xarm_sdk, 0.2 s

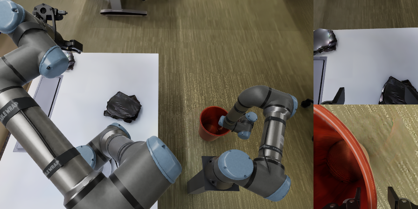R 438 -608 262, 8 14 -99, -49 -85 -16, 42. L 374 361 1206, 49 0 -87, -1 -100 0, 87. Camera -161 9 1763, 48 0 -88, 2 -100 1
right.set_servo_cartesian([438.0, -607.7, 261.7, -170.9, -0.1, -30.0])
right.set_gripper_position(409)
left.set_servo_cartesian([374.5, 360.6, 1206.2, -179.8, -29.6, -0.7])
left.set_gripper_position(843)

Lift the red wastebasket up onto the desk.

right.set_servo_cartesian([440.0, -607.1, 257.7, -170.9, -0.2, -29.9])
right.set_gripper_position(415)
left.set_gripper_position(850)
